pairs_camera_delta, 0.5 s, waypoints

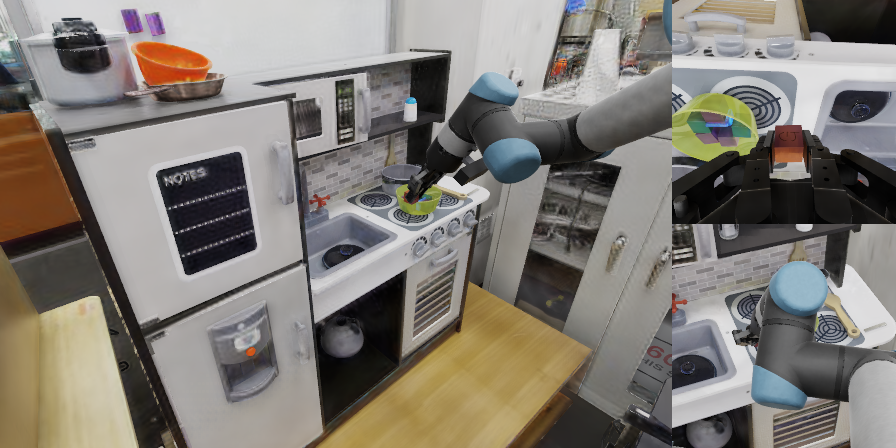R 187 -72 869, -32 57 76, -73 36 -58, 23. Camera 464, -5 -87 -48

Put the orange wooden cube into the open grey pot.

position x=+2 y=-11 z=-1 rotation rx=+0.7 ry=+0.2 rz=+0.5 grip=-23
